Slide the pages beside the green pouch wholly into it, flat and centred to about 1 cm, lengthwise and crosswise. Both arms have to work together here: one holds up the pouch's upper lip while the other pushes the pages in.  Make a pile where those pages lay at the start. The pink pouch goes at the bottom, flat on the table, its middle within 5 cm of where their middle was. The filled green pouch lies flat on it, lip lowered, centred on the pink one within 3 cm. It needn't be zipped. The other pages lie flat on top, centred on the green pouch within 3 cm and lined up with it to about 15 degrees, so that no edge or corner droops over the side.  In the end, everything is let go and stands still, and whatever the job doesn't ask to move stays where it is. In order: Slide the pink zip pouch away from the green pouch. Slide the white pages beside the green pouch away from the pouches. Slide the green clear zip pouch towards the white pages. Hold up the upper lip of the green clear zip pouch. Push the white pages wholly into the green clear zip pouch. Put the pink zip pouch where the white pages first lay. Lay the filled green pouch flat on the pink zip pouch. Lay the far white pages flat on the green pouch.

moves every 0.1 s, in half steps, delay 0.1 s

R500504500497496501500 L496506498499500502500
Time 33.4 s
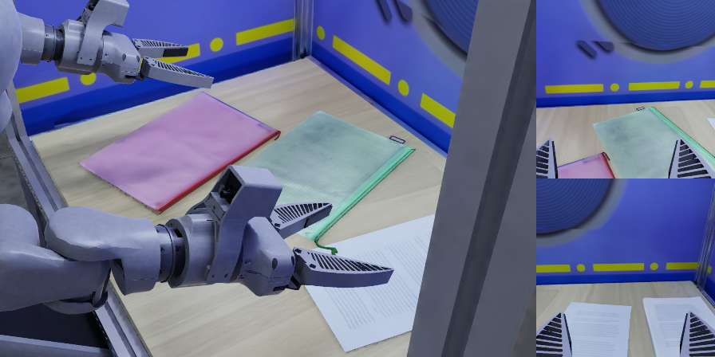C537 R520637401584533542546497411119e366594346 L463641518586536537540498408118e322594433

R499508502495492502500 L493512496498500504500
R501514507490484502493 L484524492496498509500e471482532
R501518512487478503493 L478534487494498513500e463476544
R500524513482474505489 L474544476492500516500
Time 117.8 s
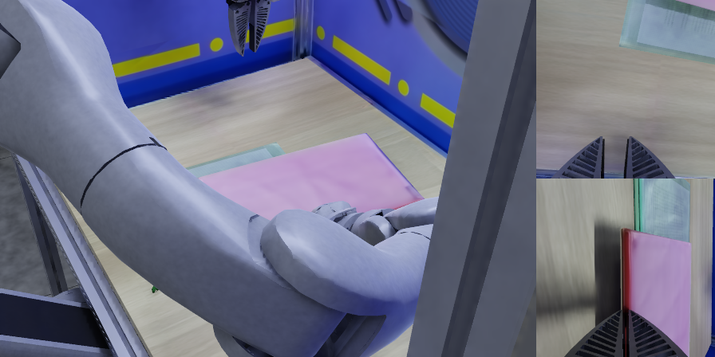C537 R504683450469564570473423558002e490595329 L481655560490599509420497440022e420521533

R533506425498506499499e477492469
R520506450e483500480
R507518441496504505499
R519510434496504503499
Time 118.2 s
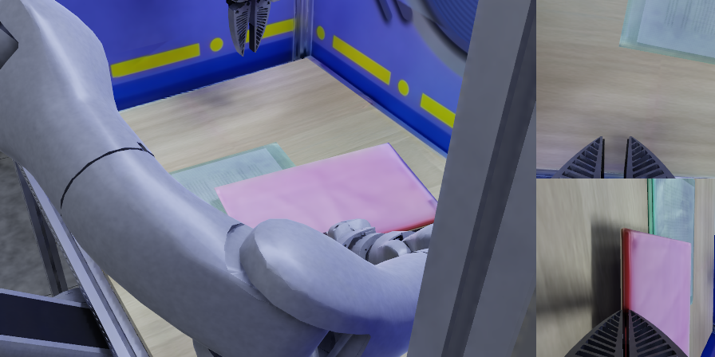C537 R510683439472564572475423559002e487593324 L481655560490599509420497440022e420521533

R531508424496506500499
R518506449
R517510448497504501499
R524514438499506502499
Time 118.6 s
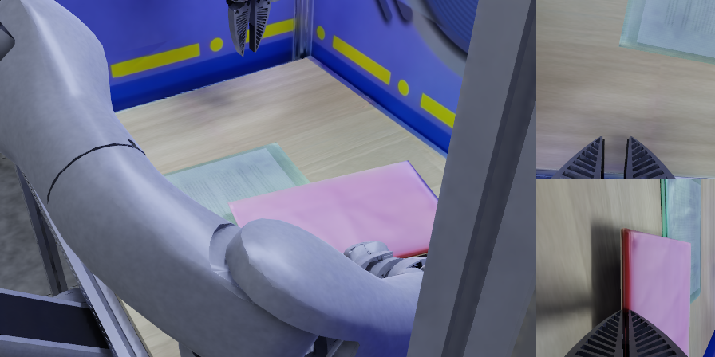C537 R516683428475564572477424560002e486590321 L481655560490599509420497440022e420521533

R532518426497506501499
R526524433497506501499
R519526447e488514497
R513528455497504501499e489518499
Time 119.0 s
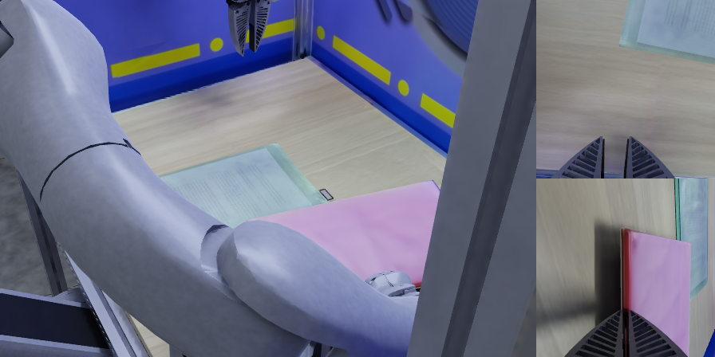C537 R523686418478565573479424561002e484590320 L481655560490599509420497440022e420521533

R494532462
R493526470
R499518479
R497516483499502502499
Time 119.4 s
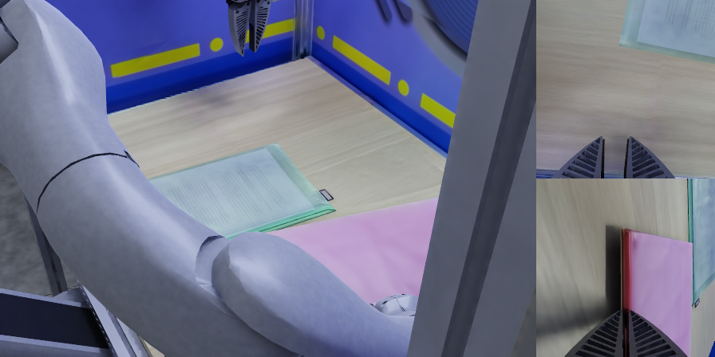C537 R525689412480565573480424562002e484592320 L481655560490599509420497440022e420521533

R497516483
R497516483
R496516485
R495512488
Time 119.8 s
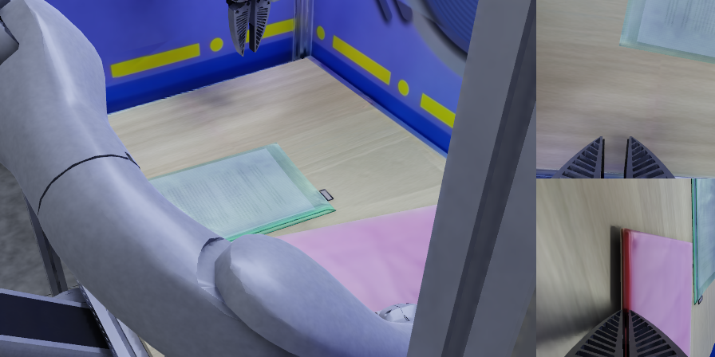C537 R526691410480565574481424562002e483593321 L481655560490599509420497440022e420521533

R492506494499500502514
R489500499499500502509
R489502499499500502507
R494506495
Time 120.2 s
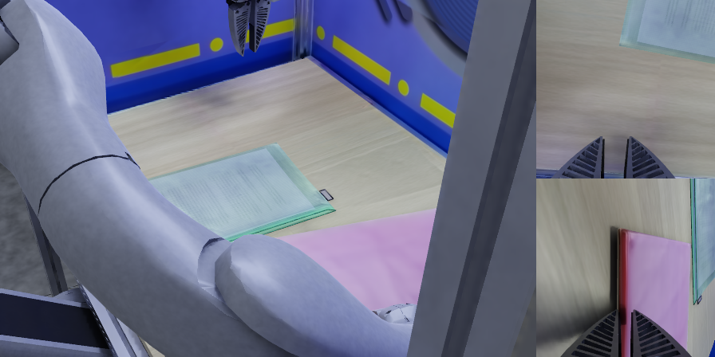C537 R526690410480564574481423562011e483593321 L481655560490599509420497440022e420521533

R495506493
R495506493
R494506495
R494506495
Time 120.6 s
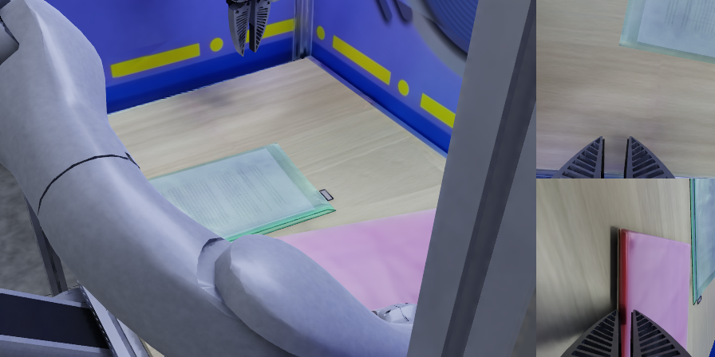C537 R526691410480564574481423562011e483593321 L481655560490599509420497440022e420521533

R495504496
R497502496
hold
hold
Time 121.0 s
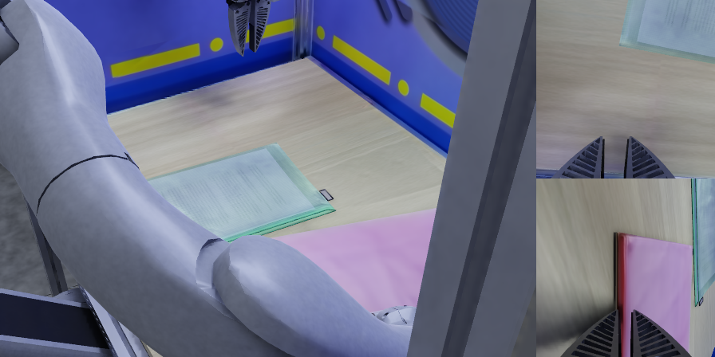C537 R525691410480565574482424562011e483593320 L481655560490599509420497440022e420521533

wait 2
R502498496
R504496491
R501476489
R496458489500498500500
R477460515500494500500
R461470539502494501500
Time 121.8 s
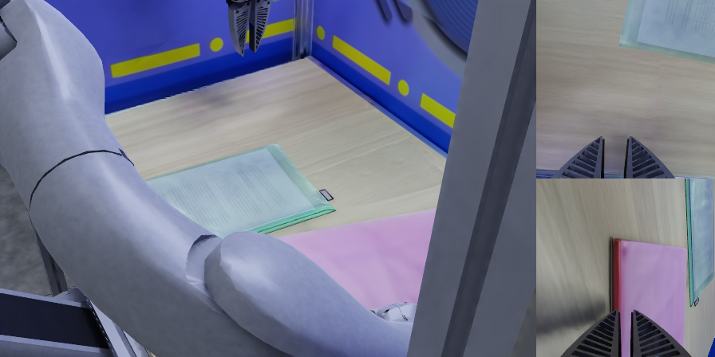C537 R523686409479565573481424562011e482590318 L481655560490599509420497440022e420521533

R464480536502494501500
R465492534503494499500
R456496545503494499500
R448498550502494501500
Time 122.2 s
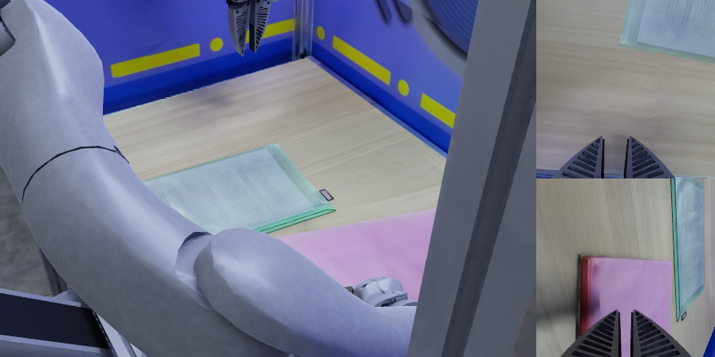C537 R515683418476563573479423560011e481589317 L481655560490599509420497440022e420521533

R448500550504494502500e490520502
R446500551504492502500e491526505
R431510546502492505500
R438504550503492504500
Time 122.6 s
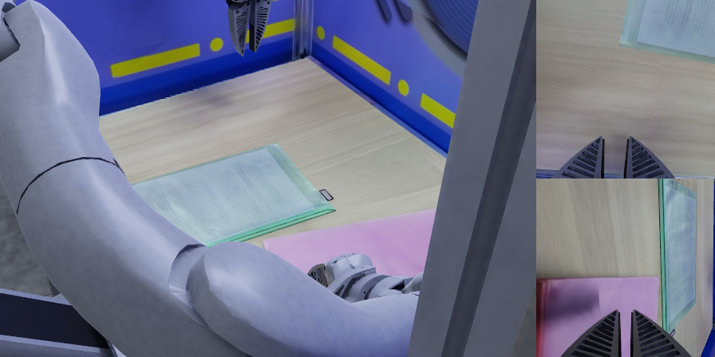C537 R504684427472562573477422558011e480592317 L481655560490599509420497440022e420521533

R446498556504494502500
R446498556504494502500
R443500552504492502500
R442498554504492502500
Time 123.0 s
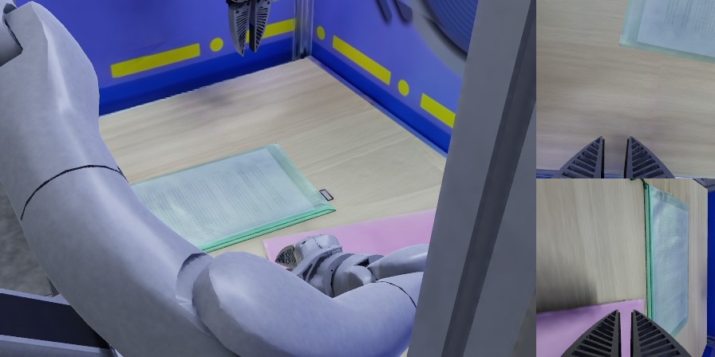C537 R495683438468561573475420555011e479596319 L481655560490599509420497440022e420521533

R444498555504494502500e492538516
R451502550504494502500e489542519
R447512541502494505500
R458508535
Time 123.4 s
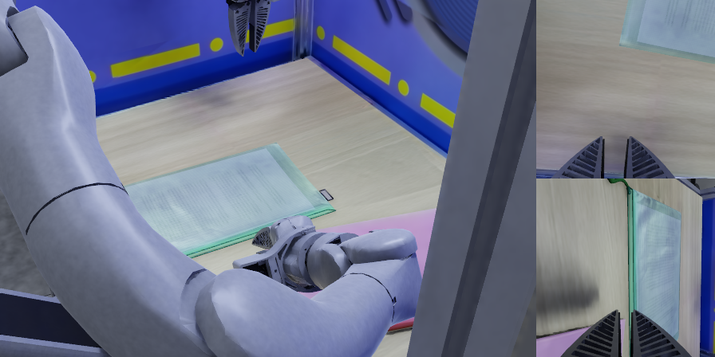C537 R487684446466559573473419553011e479601321 L481655560490599509420497440022e420521533

R470504530
R475504523502498501500
R484502514
R489506513
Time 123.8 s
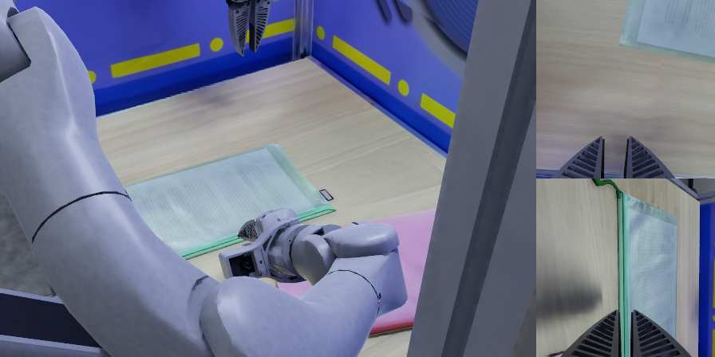C537 R482684451464558573473419552011e478604324 L481655560490599509420497440022e420521533

R490510511
R491510509
R494510508
R494510508e493518510
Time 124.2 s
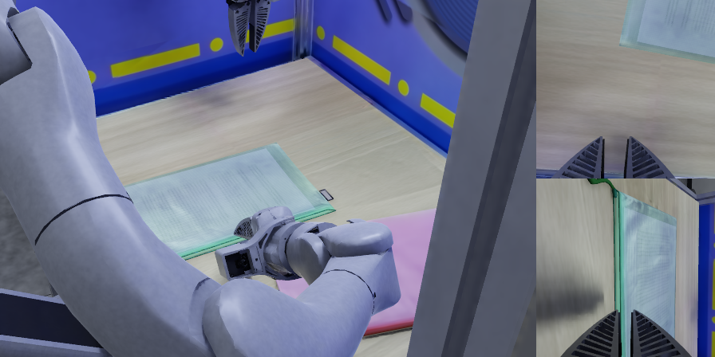C537 R480685454464558573473419552011e478606325 L481655560490599509420497440022e420521533

R494510508e493518510
R488510505
R492508503
R495506502
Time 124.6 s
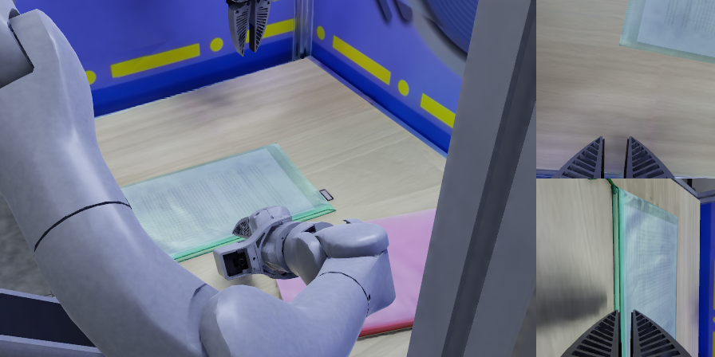C537 R480687455464558573474419552011e477608326 L481655560490599509420497440022e420521533

R496504500
R496504498
R496504498
R496504498
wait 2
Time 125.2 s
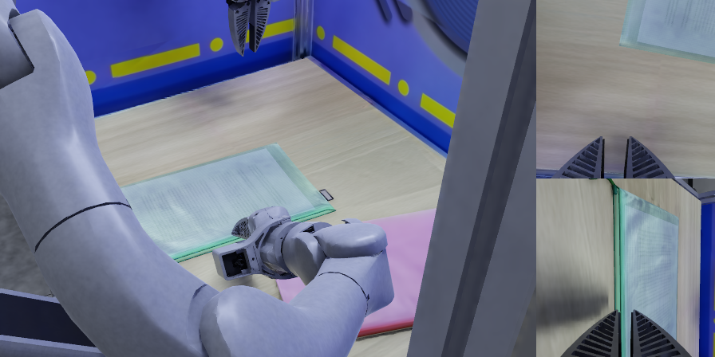C537 R479687455464558573473419552011e477609326 L481655560490599509420497440022e420521533

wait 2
R499504502
R499508502
R500506504
R500504504
R500504504502498501500
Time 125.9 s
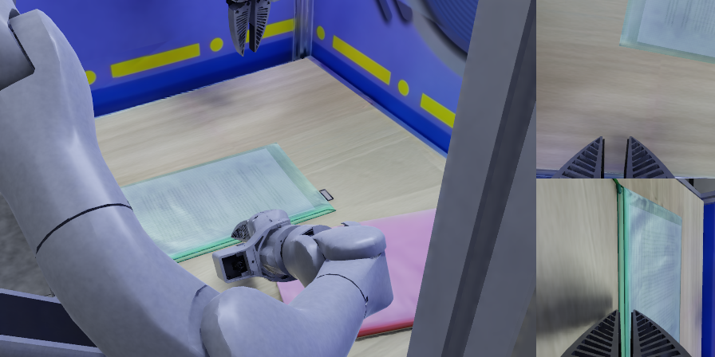C537 R479689456464559573473419552011e477610327 L481655560490599509420497440022e420521533

R500506504
R504504506
R505504509
R505502507
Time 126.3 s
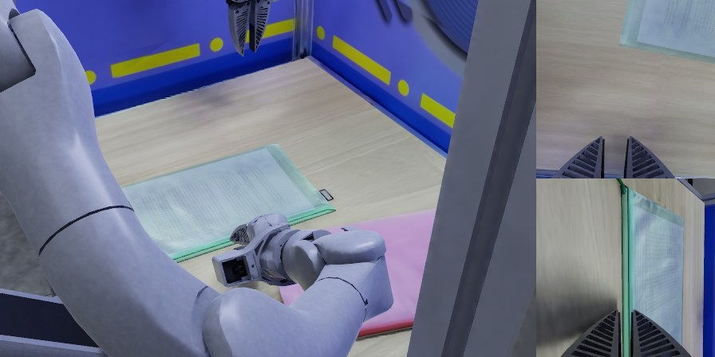C537 R478691456463558572473419552011e477611329 L481655560490599509420497440022e420521533

R505500507
R505502507
R504504506
R504502506
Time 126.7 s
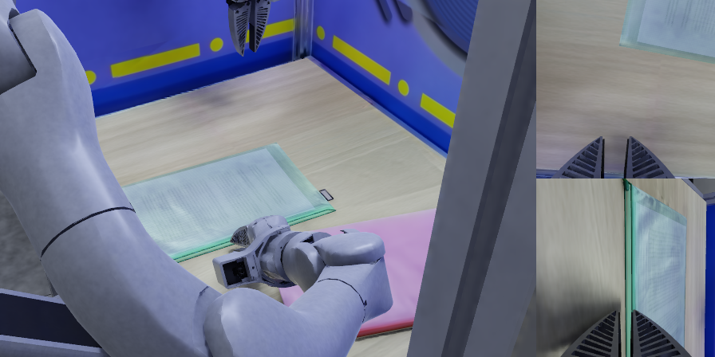C537 R478693456463558572473419552011e477612329 L481655560490599509420497440022e420521533

R504500506
R505498504
R500500500
hold
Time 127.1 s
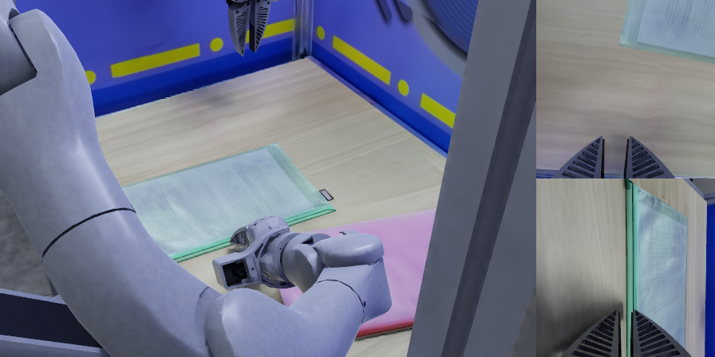C537 R478693457463558572473418551011e476612330 L481655560490599509420497440022e420521533

hold
hold
R501500503
R499498506
R497498512
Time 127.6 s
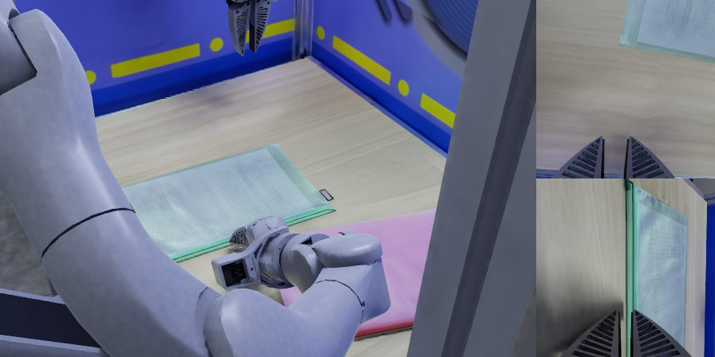C537 R478693457463558573473418551011e476612330 L481655560490599509420497440022e420521533

R494498517
R500500500
R500500500
R506502487
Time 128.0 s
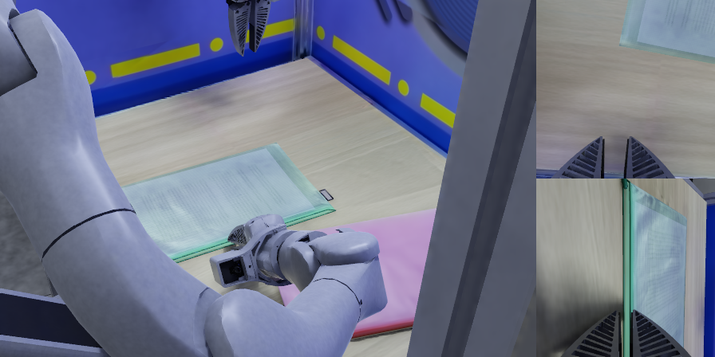C537 R477693458463558573473418551010e476613330 L481655560490599509420497440022e420521533

R506500492
R505500494
R504500497
hold
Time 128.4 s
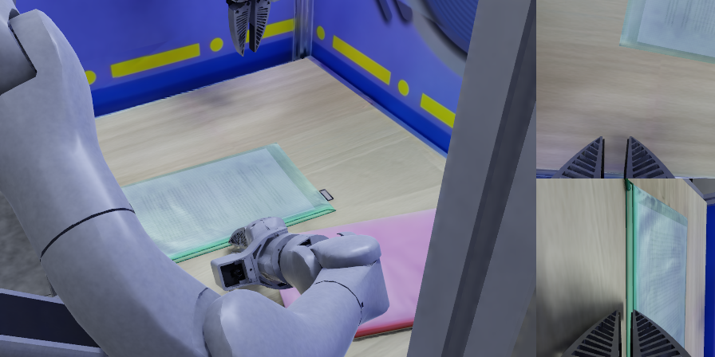C537 R478693457463558573473418551010e476612329 L481655560490599509420497440022e420521533

R506488496
R509476495
R513470495
R520470496
R516478499
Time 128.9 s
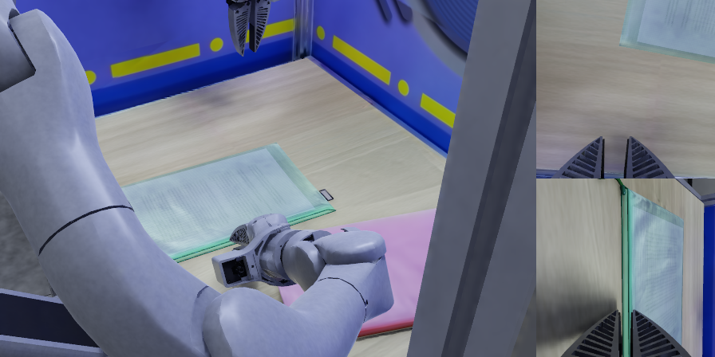C537 R479690455462558572473418551010e477610328 L481655560490599509420497440022e420521533

R511488501
R505492503
R507492504
R506492505
R506492505
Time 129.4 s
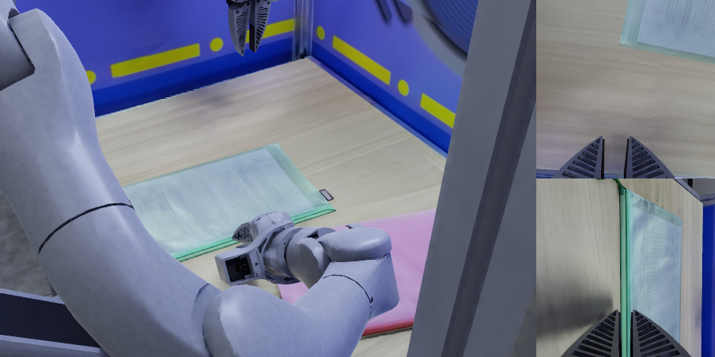C537 R480689455463558572473419552010e477609328 L481655560490599509420497440022e420521533

R503494504
R502496501
hold
hold
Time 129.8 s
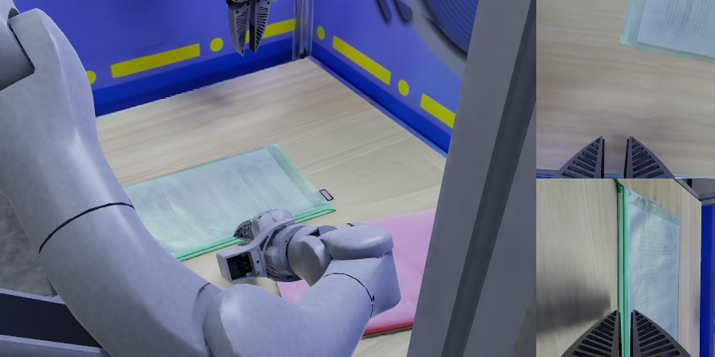C537 R480688455463558573473418551010e478609328 L481655560490599509420497440022e420521533

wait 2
R499504502
R498508504
R498510504
R498512504
R496514505
R494514504
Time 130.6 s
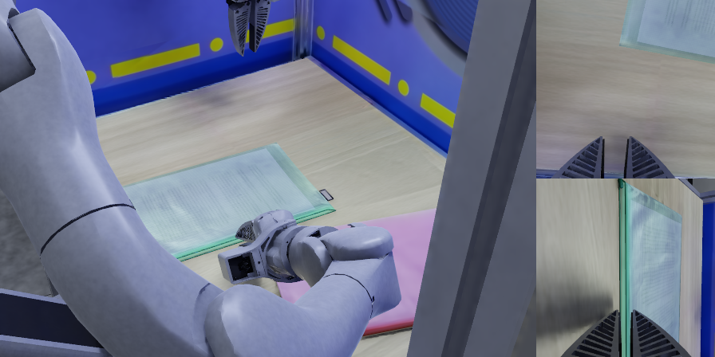C537 R481689456463558573473418551010e477610329 L481655560490599509420497440022e420521533

R494512504
R494512504
R496514505
R496514505
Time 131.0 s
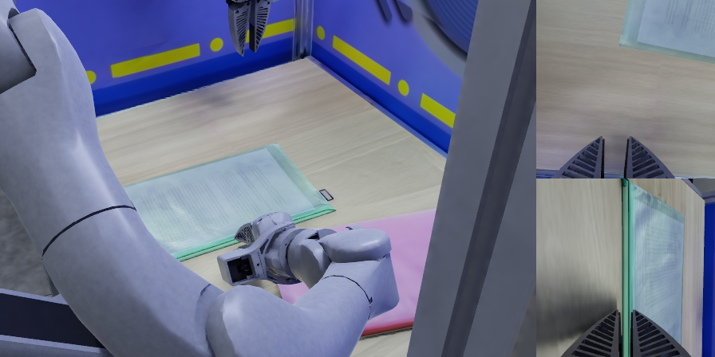C537 R480691457463558573473418551010e477611330 L481655560490599509420497440022e420521533

R496512503
R496510503
R496508503
R496508505
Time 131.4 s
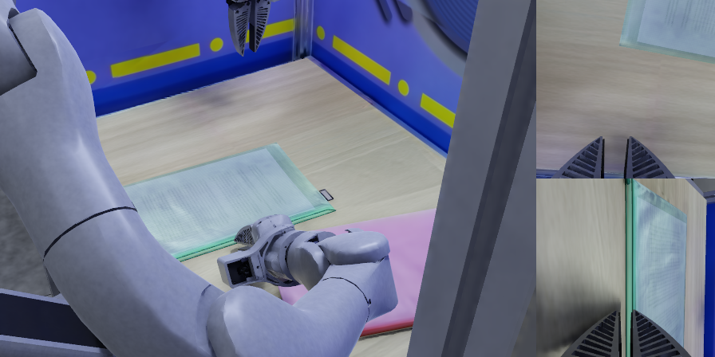C537 R480692457463558573473418551011e477612330 L481655560490599509420497440022e420521533

R496508505
R496508505
R496510505
R496512505
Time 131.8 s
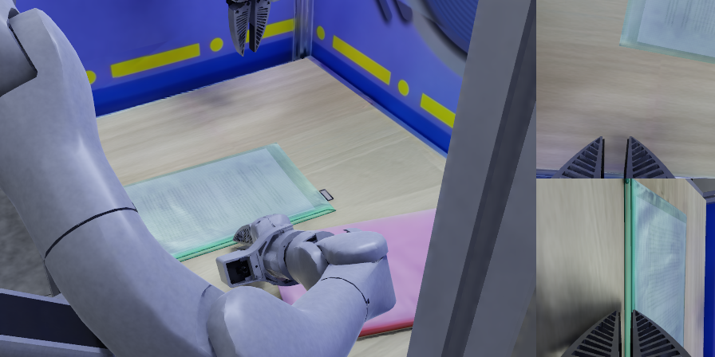C537 R480693458463558573473418551010e477613331 L481655560490599509420497440022e420521533

R496512505
R496510505
R496510503
R500500500
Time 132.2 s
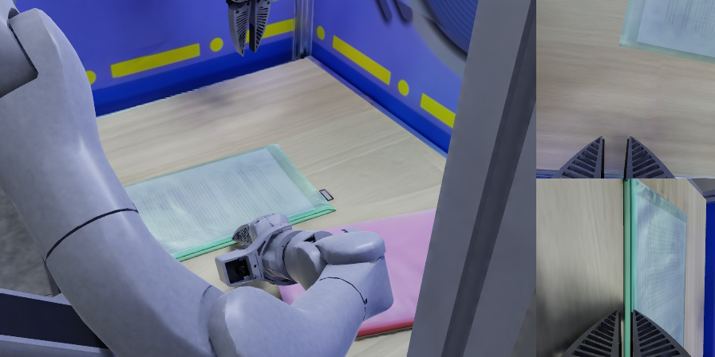C537 R479693459463557573473418551010e477613332 L481655560490599509420497440022e420521533

R500500500
hold
hold
R498502504
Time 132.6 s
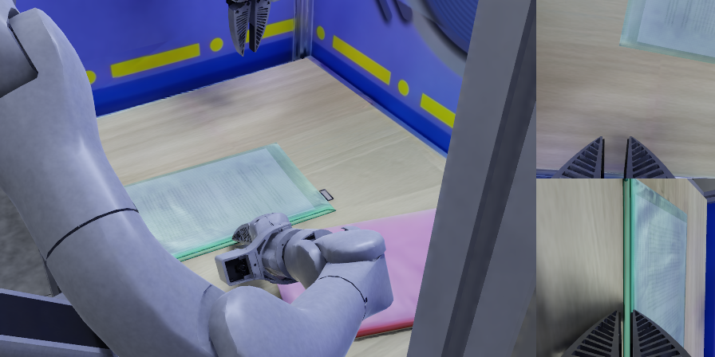C537 R479693459463558573473418551010e477613332 L481655560490599509420497440022e420521533

R497500505
R494500513
R489500517
R488500521
R488500521
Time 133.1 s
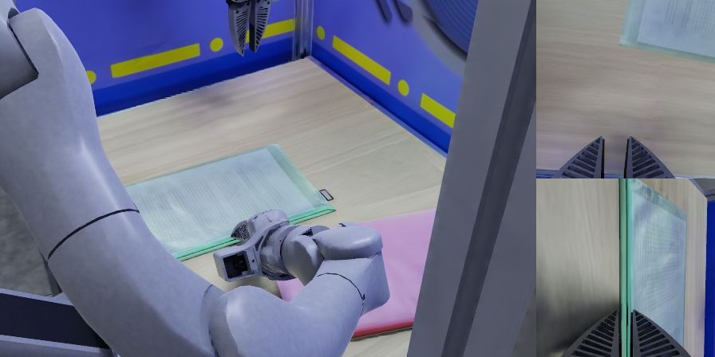C537 R478693461463558572473419551010e477614332 L481655560490599509420497440022e420521533

R490500515
R493502510
R496506505502500501490
R497508501502500501490
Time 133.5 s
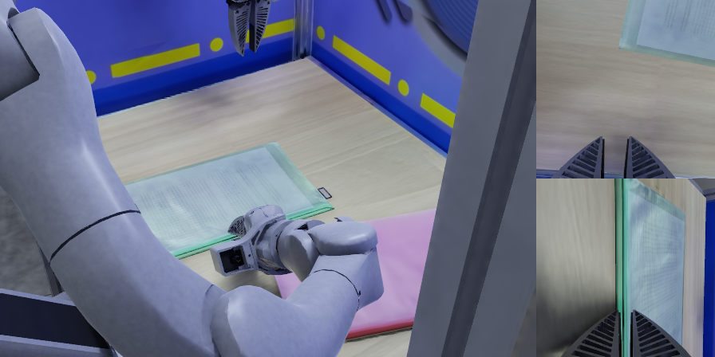C537 R477693463463557573473418551002e477615334 L481655560490599509420497440022e420521533

R498506499
R496506498
R496488500493500496500
R494472499486500493499
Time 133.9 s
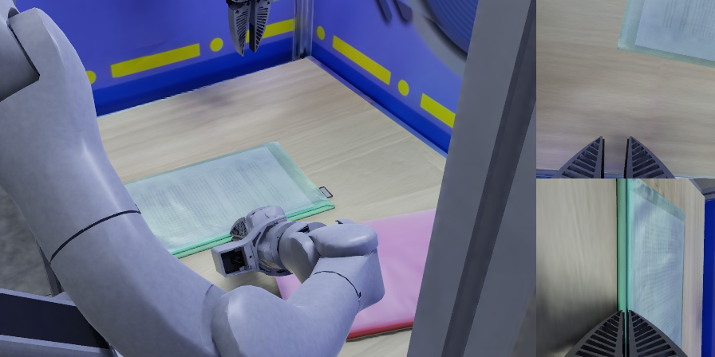C537 R477693463463558573473419551002e477615334 L481655560490599509420497440022e420521533

R499446506477500489499
R502434510472500484499
R505454509484500488499
R506482505
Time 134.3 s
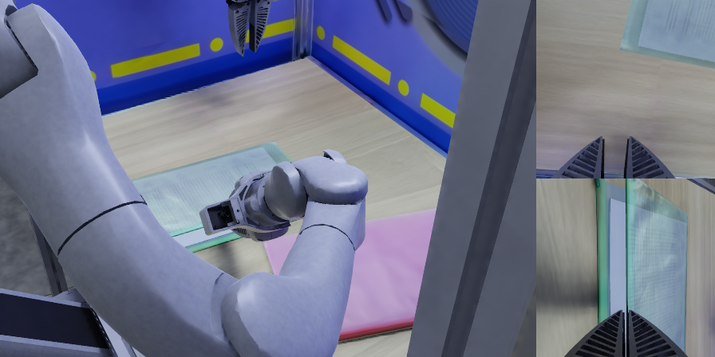C537 R476682464468572562467431564002e481612334 L481655560490599509420497440022e420521533

R505500503
R504500502
R504500502
R504500502
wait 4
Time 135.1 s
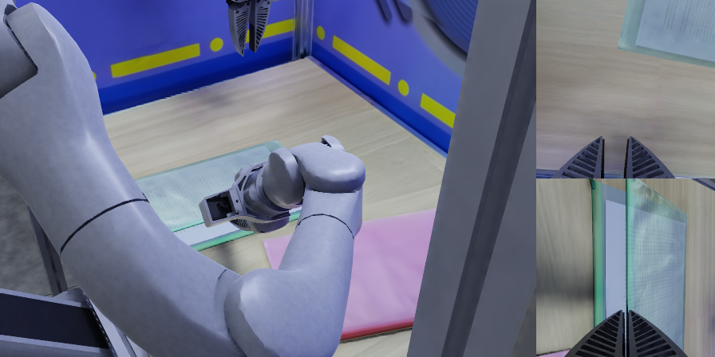C537 R476682464469572562467431564002e482611335 L481655560490599509420497440022e420521533

hold
R499492502498500499499
R498484504495500497499
R497470505491498496499
R496460509490498493499
R496452507492498494499
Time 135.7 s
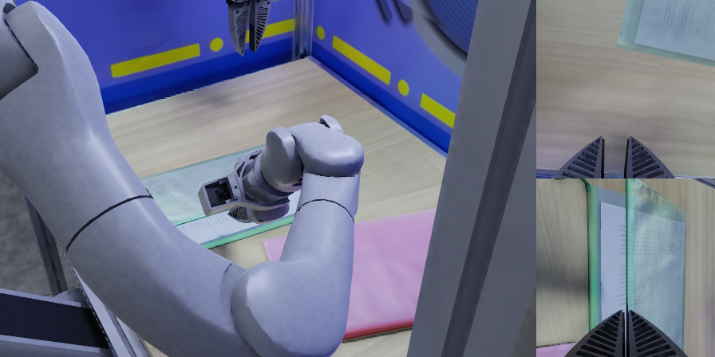C537 R477678464470576558465435568002e484611336 L481655560490599509420497440022e420521533

R498448504491500496499
R518458491494502495499
R532464480
R550480462498504499499
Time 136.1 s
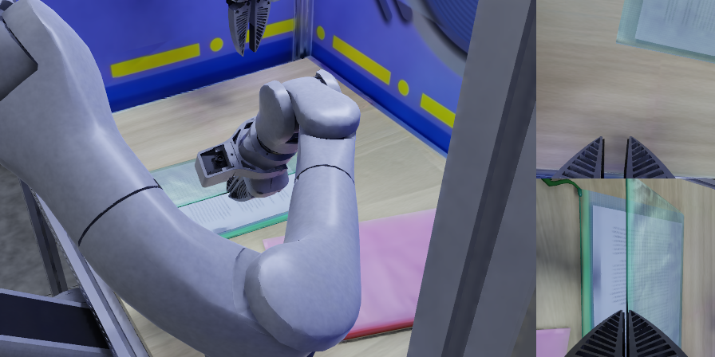C537 R479669463473580554464440571002e487607337 L481655560490599509420497440022e420521533

R554490453500506500499
R548496461
R544502457498504499499
R547502454500504500499
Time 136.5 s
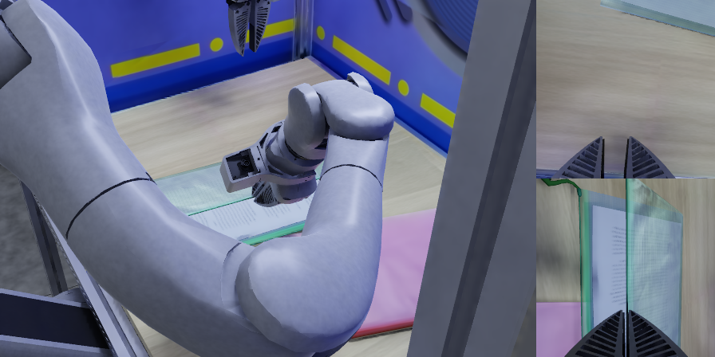C537 R489667457476580555466440573002e488602332 L481655560490599509420497440022e420521533

R553502450499504502499
R530506466e491498487
R534500468500504500499e490500488
R534508459
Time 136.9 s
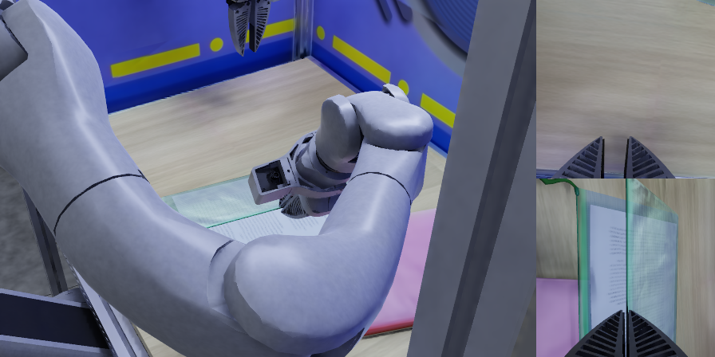C537 R500666449478580556468440574002e487598328 L481655560490599509420497440022e420521533

R543510448499504502499
R527504467
R531506464499504502499
R544506457499504502499
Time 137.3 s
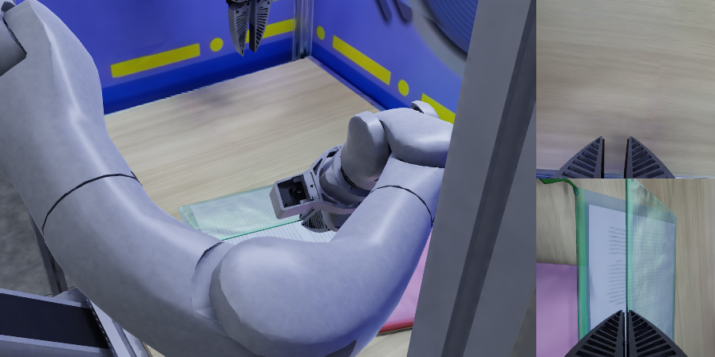C537 R508667442479580557471440574002e486596325 L481655560490599509420497440022e420521533

R556504450498506499499e495500496
R536500468e496508500
R519514465
R534510459498502504499
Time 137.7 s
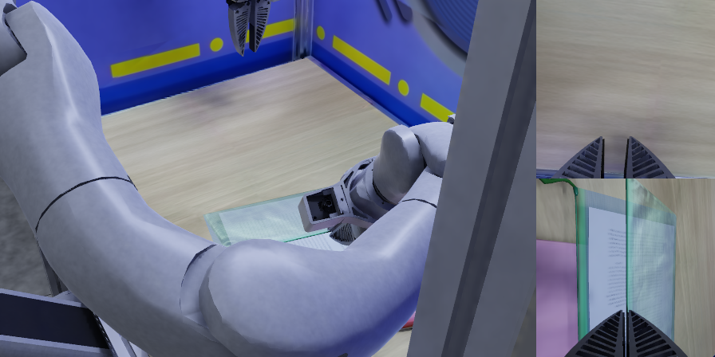C537 R517667434481580556473440576002e486596325 L481655560490599509420497440022e420521533

R554502453500506500499
R534498472
R534504468500502500499e503508508
R544506459502502501499e506512514
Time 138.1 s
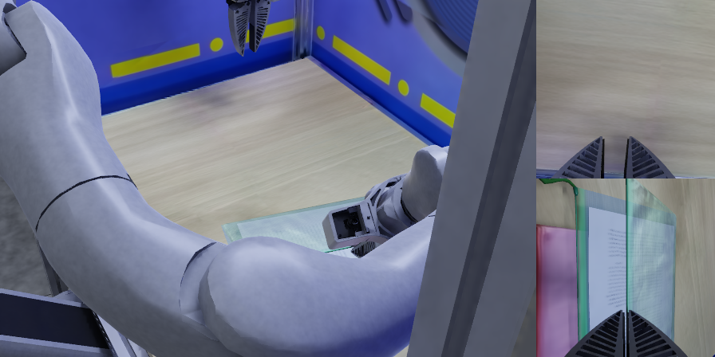C537 R526666427483580558476440576002e487596325 L481655560490599509420497440022e420521533

R541514458499504502499
R538520463501504503499
R546524460504504502499
R526516475
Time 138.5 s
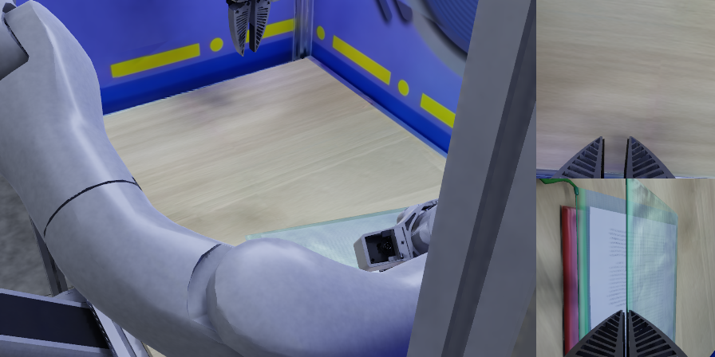C537 R535670420484580558479440577002e488598328 L481655560490599509420497440022e420521533

R512530484510500503499
R516548481516500503499
R493568483522500511499e501522521
R492558489522498509499
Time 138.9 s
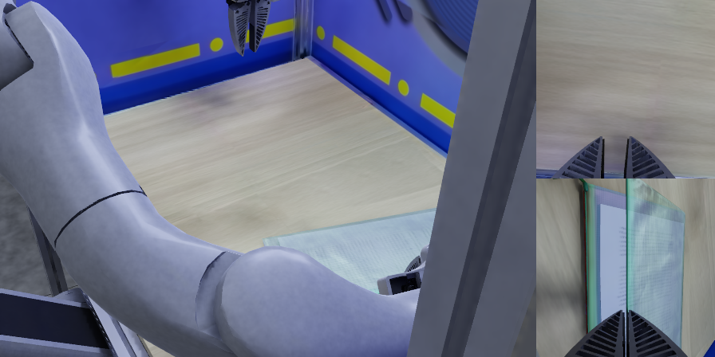C537 R540677415485575564480434572002e489602333 L481655560490599509420497440022e420521533

R495546491521498508499
R493540496521500508499
R496532500517500506499e508498506
R500524500513500504499e509492504
